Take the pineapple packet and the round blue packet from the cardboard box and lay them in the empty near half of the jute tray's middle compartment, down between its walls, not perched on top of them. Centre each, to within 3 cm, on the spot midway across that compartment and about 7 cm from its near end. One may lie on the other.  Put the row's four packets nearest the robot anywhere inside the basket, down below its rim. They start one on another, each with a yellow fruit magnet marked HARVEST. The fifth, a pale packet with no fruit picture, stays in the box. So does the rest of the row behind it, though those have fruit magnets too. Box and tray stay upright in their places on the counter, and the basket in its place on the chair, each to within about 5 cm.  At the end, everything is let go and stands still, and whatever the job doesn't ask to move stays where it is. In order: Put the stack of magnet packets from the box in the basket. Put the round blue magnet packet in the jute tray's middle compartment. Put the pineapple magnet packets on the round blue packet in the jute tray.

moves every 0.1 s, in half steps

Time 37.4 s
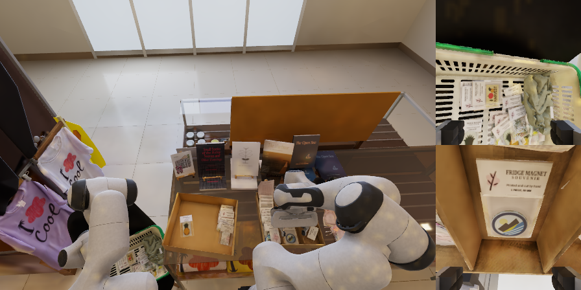C548 R583752343502577436600502505079e589620301 L358819340533589531579456542076e399674350

R461400505530490503500
R426414502524482504500
R383458511515474508500e394454472
R372476514510466513500e463484478
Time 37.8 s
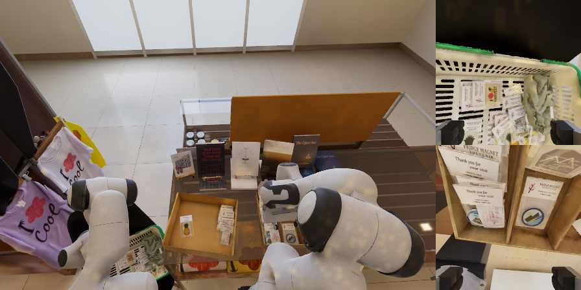C548 R569739345506586449598505520079e566605292 L358819340533589531579456542076e399674350

R355490511509462514500e497498488
R355498511509464509500
R374500515510468511495
R373500516512468512495
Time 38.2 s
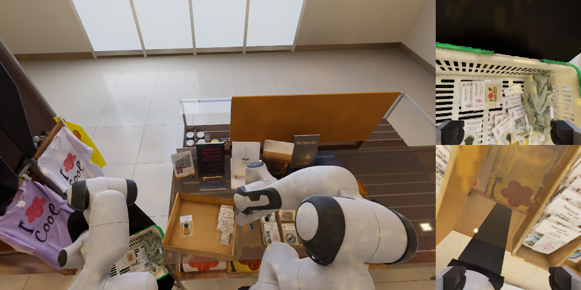C548 R540738348511590457588511546072e564605293 L358819340533589531579456542076e399674350

R367502514514466511496
R370504515514466511500
R371506516517468512495e452498540
R372506520517468512495e438496538
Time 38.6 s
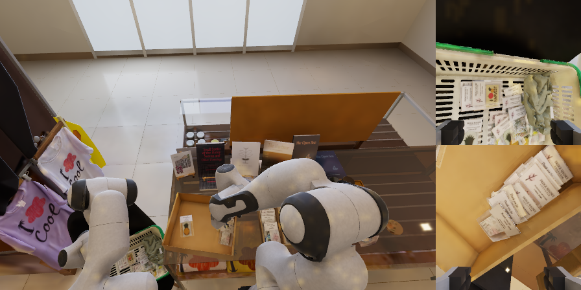C548 R512738351512595471573512568063e555604299 L358819340533589531579456542076e399674350

R372508518518468514494
R374508519519468513495
R371510521521468512495
R382508518517472512496
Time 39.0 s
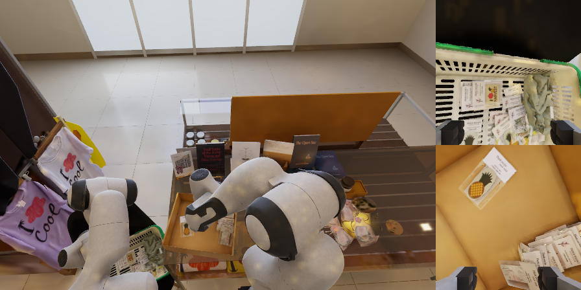C548 R487739354508599486556507583054e539604304 L358819340533589531579456542076e399674350

R415506518511478510500e485516544
R392514520515472513495e502530581
R375526517517470512500
R407548515513480509496
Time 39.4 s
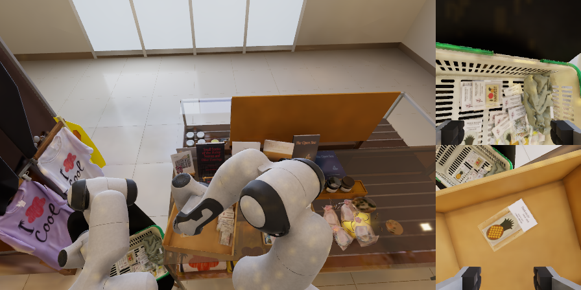C548 R465743357501600496538503592046e536610317 L358819340533589531579456542076e399674350

R447566514509488505500
R485578509505494502500
R490580507
R495546504
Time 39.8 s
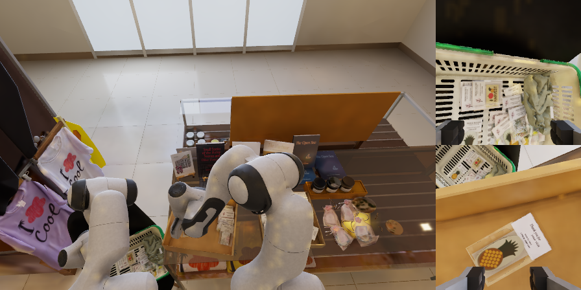C548 R461758358499600499534502594040e531619331 L358819340533589531579456542076e399674350

R497514504
R499492503
R500494500
hold
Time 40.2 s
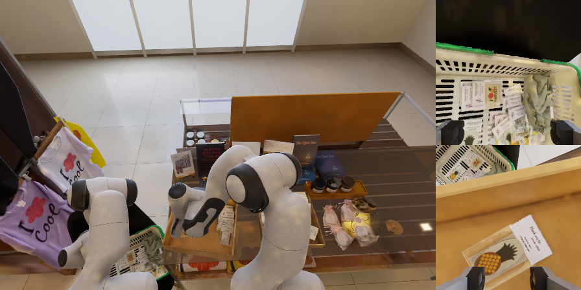C548 R461758359499600500534501594040e530621332 L358819340533589531579456542076e399674350

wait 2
R497520499
R496542500
R494554501
R495548503
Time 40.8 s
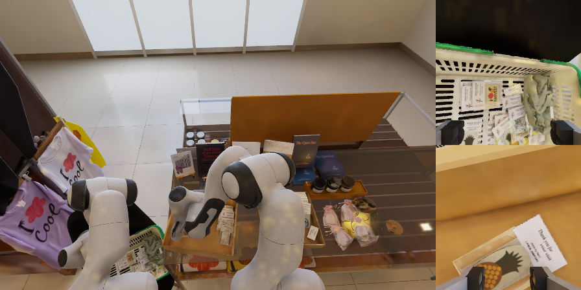C548 R460765358500600499534501594040e528625336 L358819340533589531579456542076e399674350

R500528504
R498518501
R498510501
R499504503
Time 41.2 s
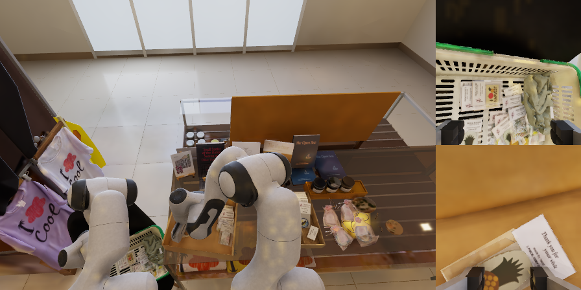C548 R460768359500600499534501594040e526628338 L358819340533589531579456542076e399674350

R513504499501490502500
R525504497501480502500
R536504496500474500500
R540504497500474500500
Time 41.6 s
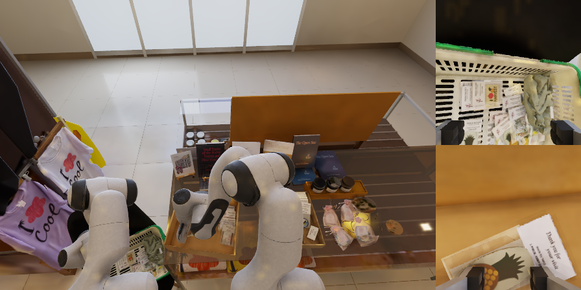C548 R464768359499600500520500598040e528627338 L358819340533589531579456542076e399674350

R537504494500476500500
R539504493500476500500
R526504494499486498500
R512504497
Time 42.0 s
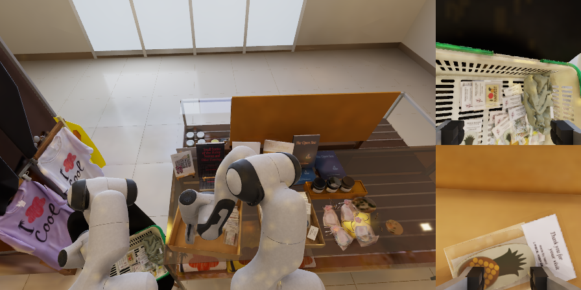C548 R469768358499600500508500600040e532625337 L358819340533589531579456542076e399674350

R503486496
R501468497
R503450492500532500520
R505446487500564500520
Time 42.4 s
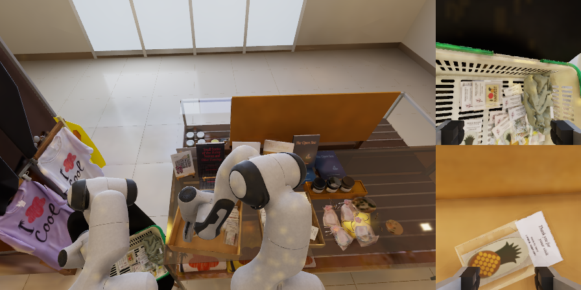C548 R470762358499600500525501597055e533621333 L358819340533589531579456542076e399674350

R503466479500572500530
R500482480500572500518
R499498485500574500512e469486472
R499500485500574500500e468486473
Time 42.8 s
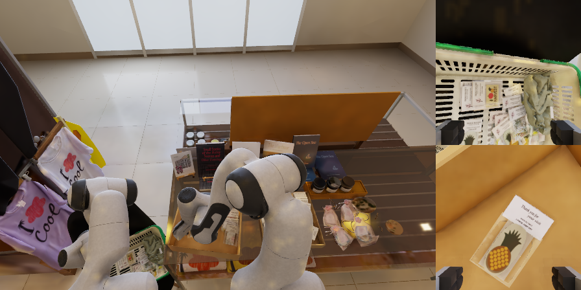C548 R470759354499600499572501569079e530616326 L358819340533589531579456542076e399674350

R500498482500572500500
R500498482500572500500
R503500492500542500500
R499498498502510499500
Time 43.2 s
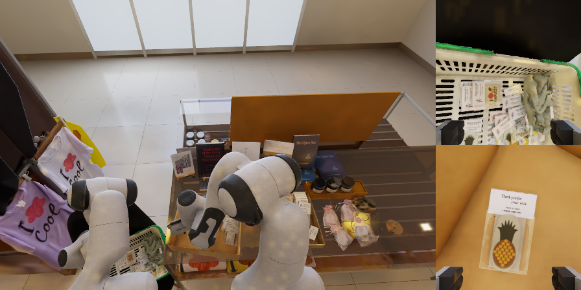C548 R470759351499600499593501537079e526614323 L358819340533589531579456542076e399674350

hold
hold
hold
hold
R500466500
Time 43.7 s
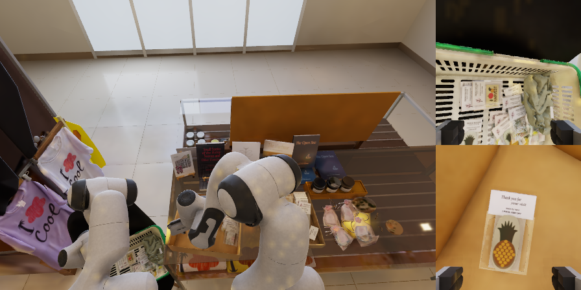C548 R470758351499600500593501537079e526613320 L358819340533589531579456542076e399674350

R500432500
R504412503500486500495
R503422505500474500495
R496454515498458501494
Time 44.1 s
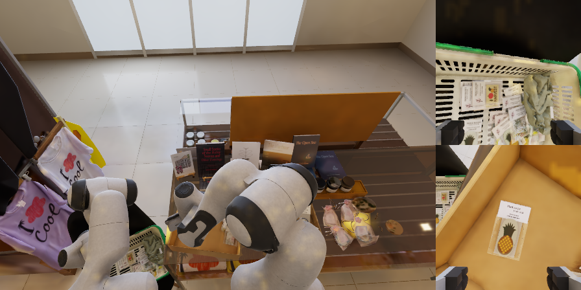C548 R470743353500600501587500550070e529606307 L358819340533589531579456542076e399674350

R493476523498446501494
R490506525498442501495
R490522527498442501494
R493548519498458501494
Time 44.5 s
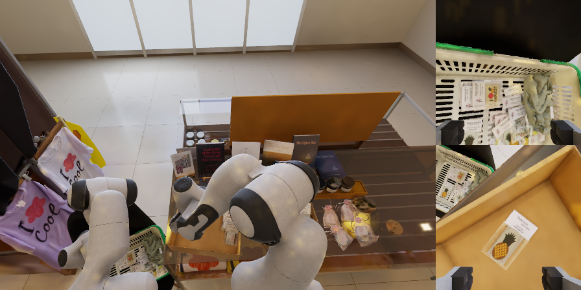C548 R468744357499600500560500580054e531608313 L358819340533589531579456542076e399674350

R495562513498472501495
R496572506500486500495
R495572504503496501494
R496542506503500501494
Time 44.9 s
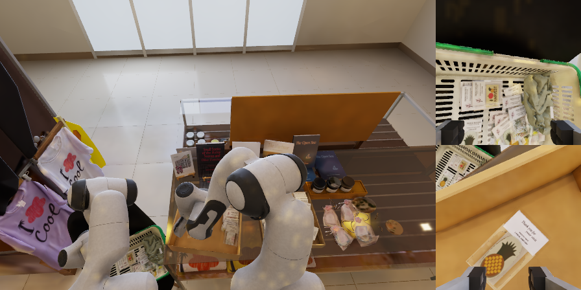C548 R468757358499600499552501585042e530616326 L358819340533589531579456542076e399674350

R496514502501500502505
R499494503
hold
hold
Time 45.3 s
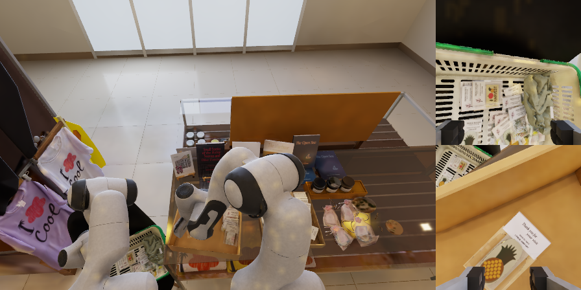C548 R468758359499600500552501586040e530617328 L358819340533589531579456542076e399674350

hold
hold
R499522498
R499544498
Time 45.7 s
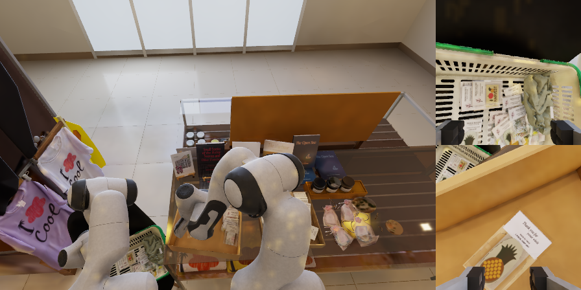C548 R468760358499600499552501586040e529618329 L358819340533589531579456542076e399674350

R496556500
R495548504
R498528505
R499518503
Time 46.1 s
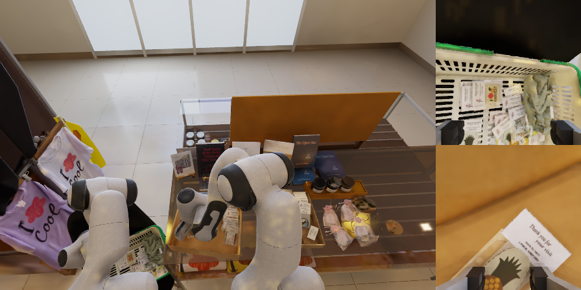C548 R468768358499600499552501586040e525624334 L358819340533589531579456542076e399674350

R498510501
R499506503
R507504501502490499500
R515504499500480500500
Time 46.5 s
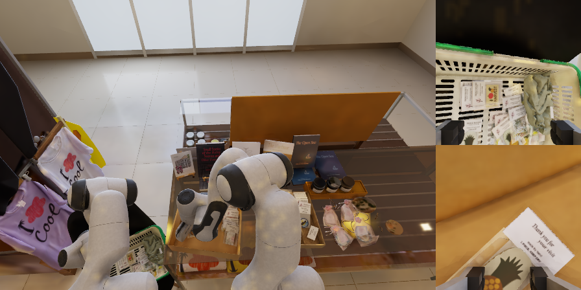C548 R468768358499600500548501588040e525624335 L358819340533589531579456542076e399674350

R523504498500476500500
R528504498500476500500
R530504497500476500500
R527504496500474500500
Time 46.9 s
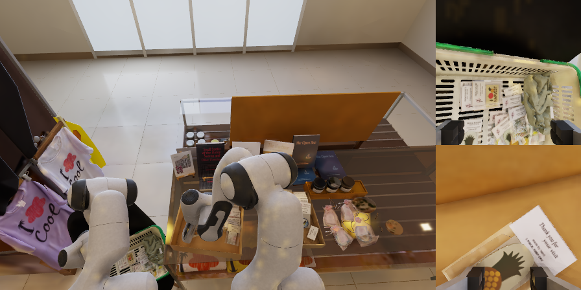C548 R471768358499600500533500594040e528624335 L358819340533589531579456542076e399674350

R519504498500486500500
R510504498
R504486498
R503470496
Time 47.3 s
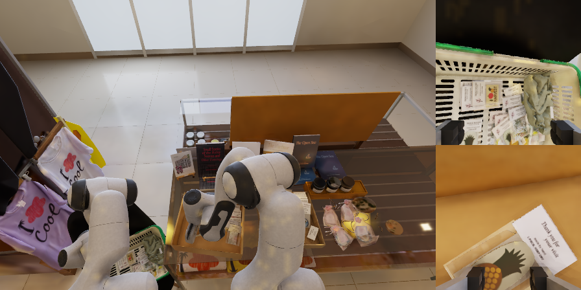C548 R473767358499600500527501596040e529622334 L358819340533589531579456542076e399674350

R503452492499524498521
R505448487499548498521
R504466480499556498529
R505482482500556500517
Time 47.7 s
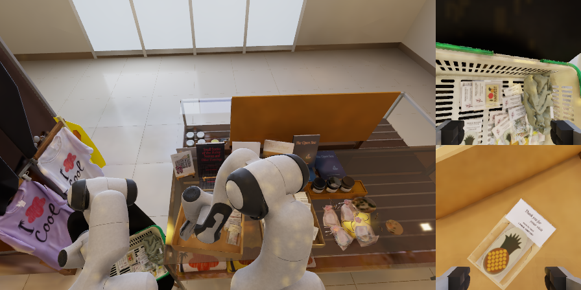C548 R474759355500600500557501582072e530615325 L358819340533589531579456542076e399674350

R503498483500556500512
R504500485500556500500
R503498483500556500500
R502498486500556500500
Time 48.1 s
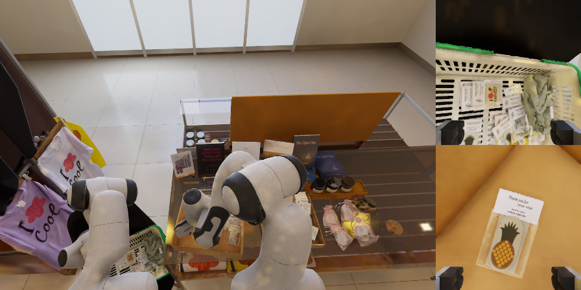C548 R475759352499600499586501551078e528614322 L358819340533589531579456542076e399674350

R503498492502532499500
R499500498502508499500e486496489
R498498501
hold
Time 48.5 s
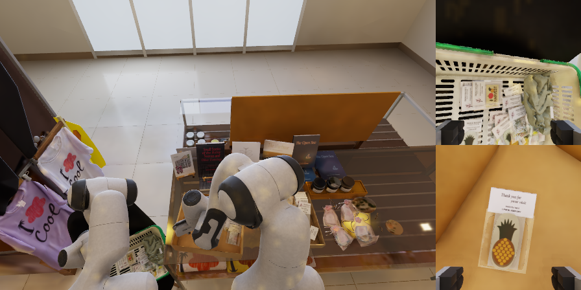C548 R475759351500600500590500543078e526613321 L358819340533589531579456542076e399674350

hold
hold
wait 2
R498500501500486500500
R495500503500474500500
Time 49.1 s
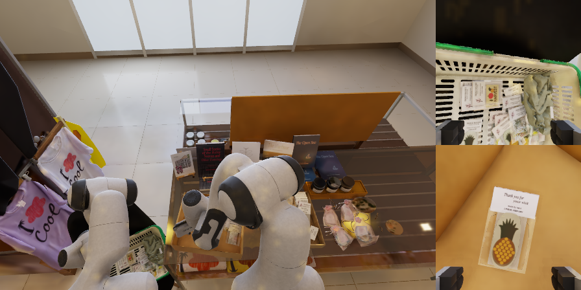C548 R475758351500600500587500550078e526613321 L358819340533589531579456542076e399674350

R492500506500470500500
R490502507500470500500
R493526503498482501500
R496548502
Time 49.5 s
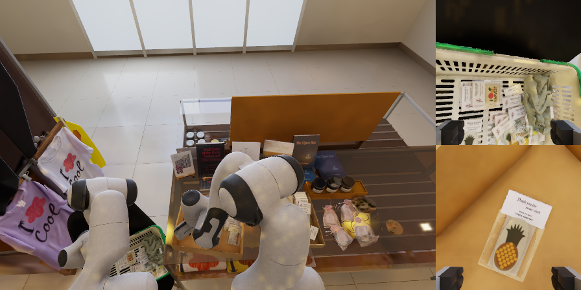C548 R474761352499600500578501563078e526615323 L358819340533589531579456542076e399674350

R498556501
R497546504
R497526504
R496518502
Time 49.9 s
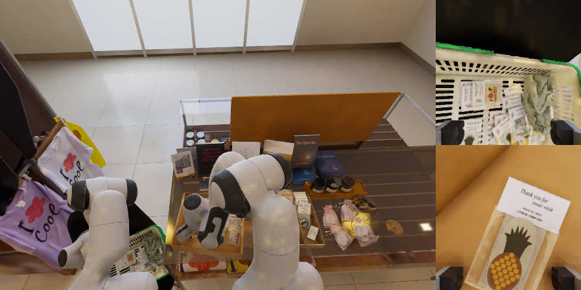C548 R474768352499600499578501563078e522620329 L358819340533589531579456542076e399674350

R496510502500500500495
R498506501500500500495
R498502501500500500494
R497502499500502500494
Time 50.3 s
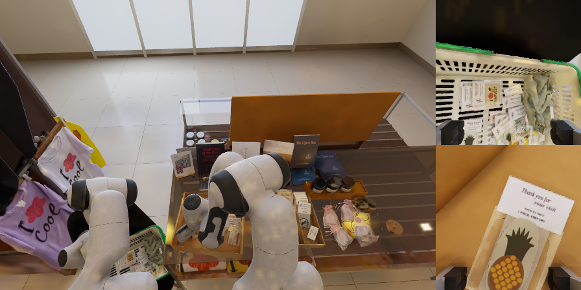C548 R474769352499600499578501563071e521621330 L358819340533589531579456542076e399674350

R498502501500502500495
R498502501500500500495
R500502500500500500507
hold
